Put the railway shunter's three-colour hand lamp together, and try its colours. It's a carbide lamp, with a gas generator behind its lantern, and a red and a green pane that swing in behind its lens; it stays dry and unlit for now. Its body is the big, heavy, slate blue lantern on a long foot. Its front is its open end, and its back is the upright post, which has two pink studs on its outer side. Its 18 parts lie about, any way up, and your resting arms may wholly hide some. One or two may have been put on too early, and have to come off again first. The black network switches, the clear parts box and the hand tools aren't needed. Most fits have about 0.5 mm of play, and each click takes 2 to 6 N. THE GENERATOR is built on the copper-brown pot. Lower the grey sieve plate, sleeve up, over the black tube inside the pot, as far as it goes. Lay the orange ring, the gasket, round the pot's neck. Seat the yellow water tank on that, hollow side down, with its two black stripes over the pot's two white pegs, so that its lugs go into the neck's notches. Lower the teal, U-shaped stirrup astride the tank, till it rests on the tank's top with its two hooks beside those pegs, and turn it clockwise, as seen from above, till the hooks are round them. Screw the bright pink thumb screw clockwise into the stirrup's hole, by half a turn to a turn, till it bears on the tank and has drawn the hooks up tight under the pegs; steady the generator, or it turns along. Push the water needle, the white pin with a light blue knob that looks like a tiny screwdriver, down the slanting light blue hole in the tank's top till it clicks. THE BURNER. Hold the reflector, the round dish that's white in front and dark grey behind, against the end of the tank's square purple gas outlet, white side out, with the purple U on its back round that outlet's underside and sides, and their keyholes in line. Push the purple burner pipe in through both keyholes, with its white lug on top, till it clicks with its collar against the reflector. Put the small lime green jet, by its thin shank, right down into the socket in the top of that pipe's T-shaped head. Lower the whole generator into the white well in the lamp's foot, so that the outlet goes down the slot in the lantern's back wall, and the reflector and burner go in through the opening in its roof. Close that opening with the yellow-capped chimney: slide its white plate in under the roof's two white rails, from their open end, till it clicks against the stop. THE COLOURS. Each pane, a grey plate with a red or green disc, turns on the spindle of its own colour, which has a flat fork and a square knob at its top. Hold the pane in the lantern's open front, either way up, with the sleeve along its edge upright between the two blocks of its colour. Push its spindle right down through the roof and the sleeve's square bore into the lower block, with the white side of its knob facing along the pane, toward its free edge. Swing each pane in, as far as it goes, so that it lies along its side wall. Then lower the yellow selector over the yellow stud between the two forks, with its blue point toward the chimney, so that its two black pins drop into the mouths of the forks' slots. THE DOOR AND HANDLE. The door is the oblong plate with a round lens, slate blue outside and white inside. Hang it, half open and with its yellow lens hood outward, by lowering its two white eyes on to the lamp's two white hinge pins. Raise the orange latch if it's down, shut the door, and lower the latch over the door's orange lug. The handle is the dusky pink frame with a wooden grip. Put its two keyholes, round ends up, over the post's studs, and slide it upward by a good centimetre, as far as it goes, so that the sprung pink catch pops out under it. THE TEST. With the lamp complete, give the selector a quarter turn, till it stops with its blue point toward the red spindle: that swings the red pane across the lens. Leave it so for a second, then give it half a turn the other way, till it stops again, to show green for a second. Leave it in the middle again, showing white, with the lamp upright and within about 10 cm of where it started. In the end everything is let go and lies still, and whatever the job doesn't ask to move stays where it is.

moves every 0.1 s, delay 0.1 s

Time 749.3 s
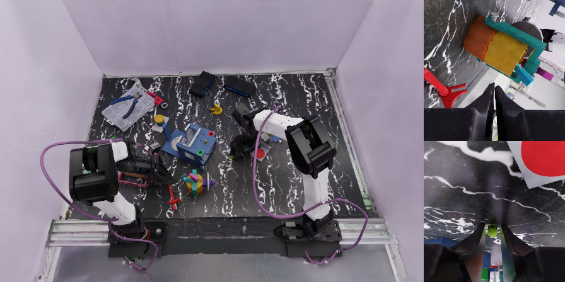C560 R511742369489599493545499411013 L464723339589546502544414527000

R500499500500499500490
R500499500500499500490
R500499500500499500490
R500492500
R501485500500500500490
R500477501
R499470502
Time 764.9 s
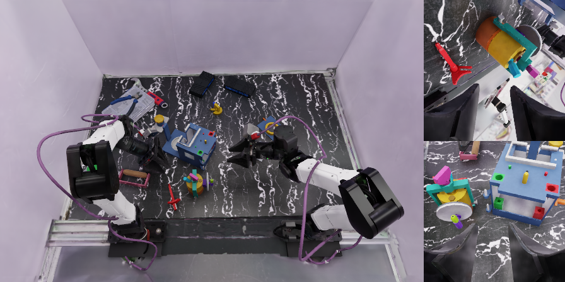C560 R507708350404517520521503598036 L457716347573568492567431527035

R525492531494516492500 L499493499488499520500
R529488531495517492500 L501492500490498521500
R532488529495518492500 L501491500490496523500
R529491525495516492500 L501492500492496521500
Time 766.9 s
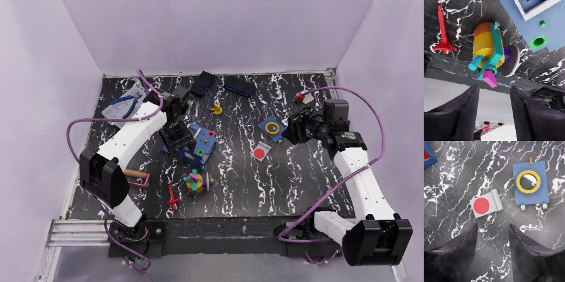C560 R559696366455559567585506552036 L475700351507600502587493549035

R537493479491515491500 L509479505519482509500
R534494480491513492500 L508480505518483508500
R535496476490514492500 L510479504520483506500
R535498472490514491500 L509480504521481505500
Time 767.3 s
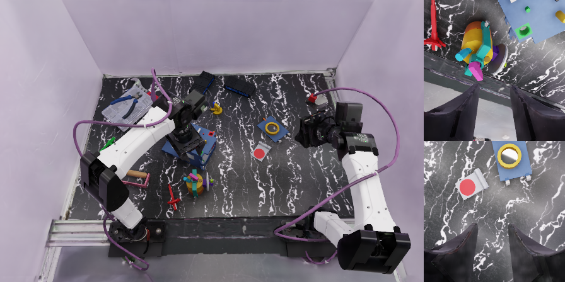C560 R568695361467565568591504540036 L480697350500599512582493556035

R531500473490513492500 L507481504520482504500
R526504475491511493500 L509480501522481503500
R521508478493509494500 L509481500524479502500
R514508486495506495500 L502494492525479505500
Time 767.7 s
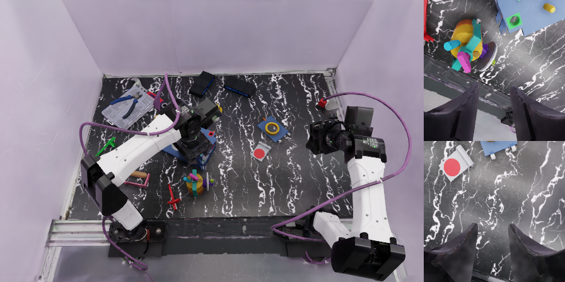C560 R577695353480573565596501528036 L484694348495597524576488564035

R509506491496504496500 L495504488524479506500
R505506496496502498500 L486509494520481507500
R504506498496502498500 L480512501515485508500
R503506499497501499500 L479511507512488508500
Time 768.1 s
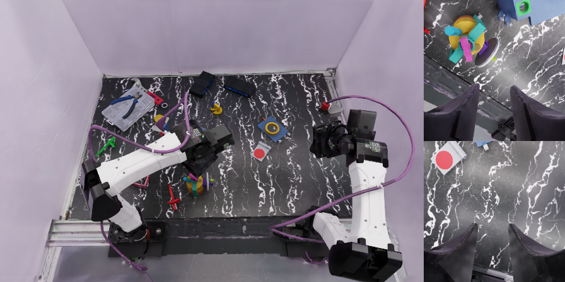C560 R580696350485575565597498524036 L487695340486592538568481571035

R503505500497501499500 L478511506509492508500
R502504500 L479509504508494507500
R502503500 L482505503507497506500
L484503503507498506500
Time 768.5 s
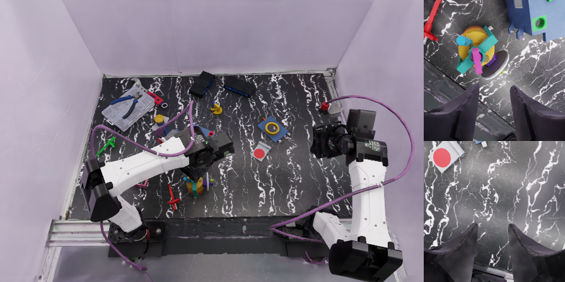C560 R580697349486576563597498523036 L483700339478590538564484575035

L485503504507498505500
L485504504507498506500
L485504503506499506500
L487502504507499505500
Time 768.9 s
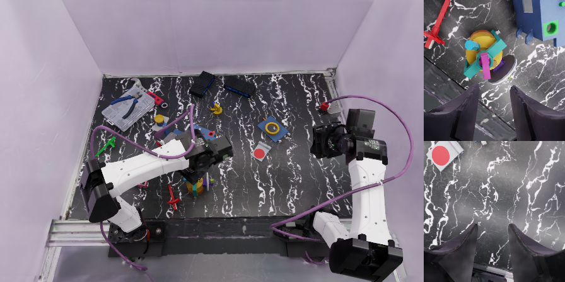C560 R581697349486577562597498523036 L481702338475589538564486576035

L488500505507499505500
L489499506507499504500
L490497507507499503500
L490497507507499503500
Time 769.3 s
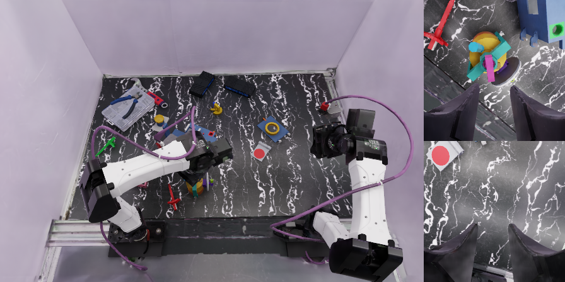C560 R581697349486577562597498523036 L480703338474589537564487576035

L490497507507499503500
L491497507507499503500
L492497506506499503500
L495497505505500502500
L496498503503500502500
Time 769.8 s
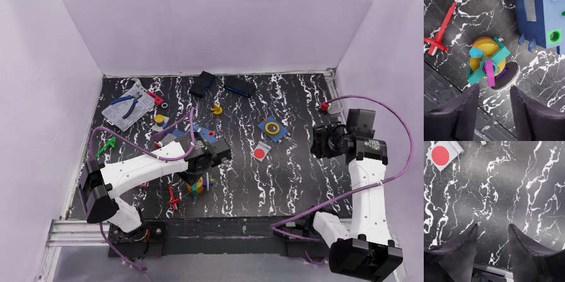C560 R581697349487577562597498523036 L478703339472587541563485576035

L497500501
hold
hold
hold
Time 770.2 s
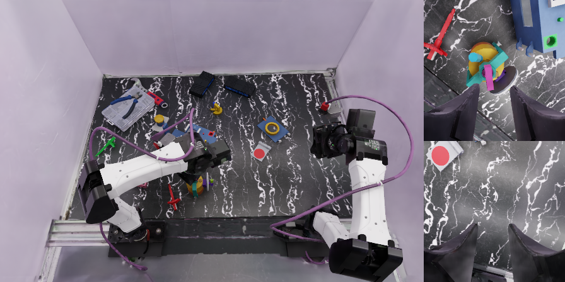C560 R581697349487577562597498523036 L477702340471586543563484576035

hold
L500507499496500504500
L499513500492500509500
L500518500491500510500
L502520500491500509500
L504515500493500505500
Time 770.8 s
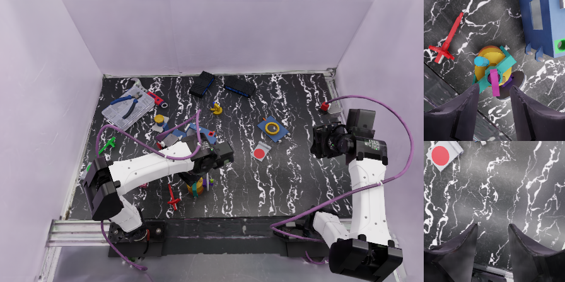C560 R581697349487577562597498523036 L476706339464585539565492576035

L503508500494500502500
L503508500495500501500
L503510500495500500500
L504512499495500500500
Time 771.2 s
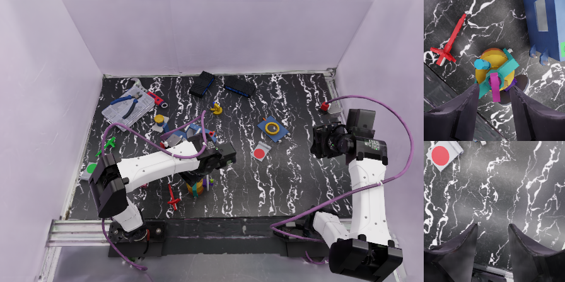C560 R581697349487577562597498523036 L476708339461584538565496576035

L504515499495500500500
L505515499496500499500
L505513500496500499500
L506511500496500498500
